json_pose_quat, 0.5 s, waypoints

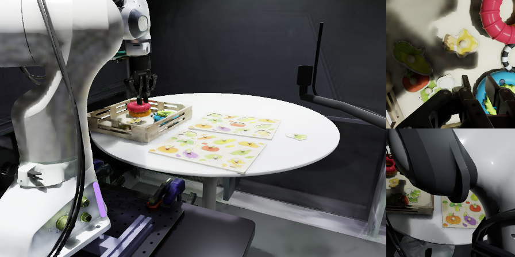R 599 212 89, 2 -1 -100, 96 -29 2, 27. Camera -346 -408 371, 86 38 -33, 40 -92 0
{"arm": {"position": [0.599, 0.212, 0.089], "rotation": [0.008, 0.805, 0.594, 0.004], "gripper": 0.027}}

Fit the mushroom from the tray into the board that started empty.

{"arm": {"position": [0.594, 0.241, 0.070], "rotation": [-0.001, 0.848, 0.530, -0.001], "gripper": 0.026}}
